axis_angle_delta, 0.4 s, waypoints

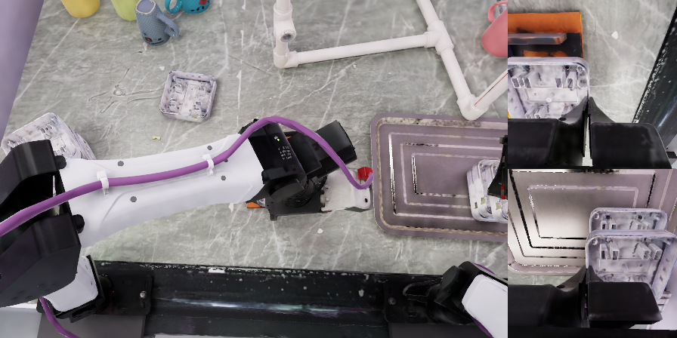R 190 -390 94, 35 0 -94, -2 -100 -1, 2. L 159 -32 73, 3 -29 -96, -100 -3 -2, 2. Camera -2 7 706, 34 3 -94, 3 -100 -2

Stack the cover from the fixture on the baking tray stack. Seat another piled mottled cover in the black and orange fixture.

right position: 1.9 -0.4 -1.1; rotation: -0.60 -0.64 -0.47 1.7; gripper: 0.0
left position: 0.4 -0.8 -1.2; rotation: -0.96 -0.09 0.25 1.9; gripper: 0.0
